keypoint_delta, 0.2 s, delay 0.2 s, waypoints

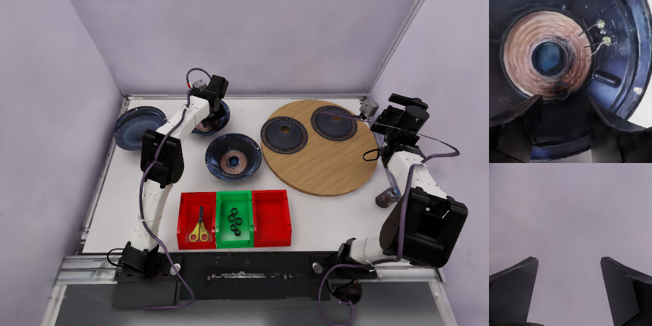R 520 584 541, 37 23 90, 12 -97 20, 70. L -129 771 666, -24 79 57, 83 -14 54, 45. Camera 856, 0 86 51, 100 0 0

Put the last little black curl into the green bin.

R502499499495504501497496503 L498523503497501497504500502
